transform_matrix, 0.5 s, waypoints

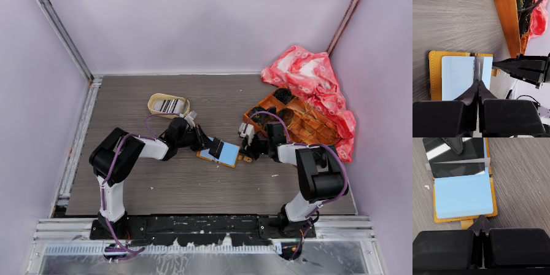R 309 -163 19, 35 76 -55, 91 -42 0, 0. L 329 -44 41, 39 -80 -46, -11 -54 84, 1. Camera -158 -29 966, 49 1 -87, -1 -100 -2
right matrix: 0.226 0.909 0.350 0.309 0.501 -0.417 0.758 -0.163 0.835 0.004 -0.550 0.019; gripper: 0.000
left matrix: 0.915 -0.114 0.387 0.329 0.271 -0.536 -0.799 -0.044 0.299 0.836 -0.460 0.041; gripper: 0.001

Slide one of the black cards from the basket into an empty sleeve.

right matrix: 0.245 0.908 0.339 0.305 0.515 -0.418 0.748 -0.163 0.822 -0.009 -0.570 0.013
left matrix: 0.914 -0.150 0.376 0.329 0.256 -0.506 -0.824 -0.049 0.314 0.850 -0.424 0.053; gripper: 0.000
